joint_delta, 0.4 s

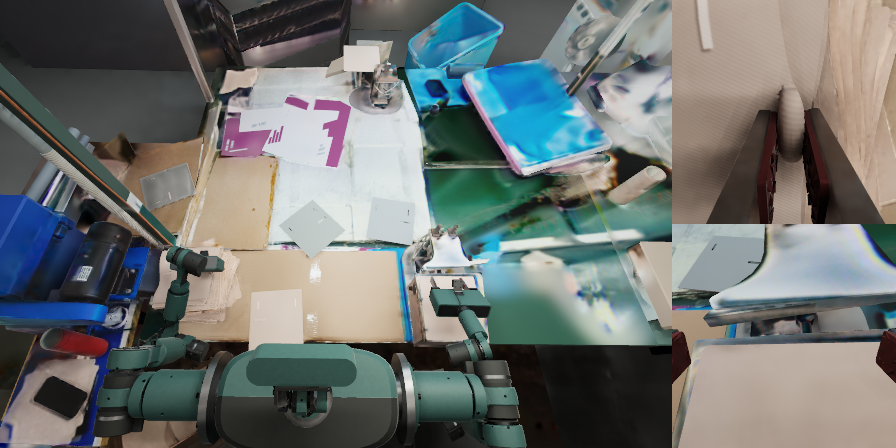R joints 89 -82 64 148 -16 -96 -159, 322 -420 203, 79 0 -61, -1 -100 -2, 86. L joints -100 -87 108 -124 -3 122 -21, 401 413 67, 18 0 -98, 2 -100 0, 9. Camera 18 -36 1186, 46 -2 -89, 1 -100 2

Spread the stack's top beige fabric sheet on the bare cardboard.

L501499500499500501498491
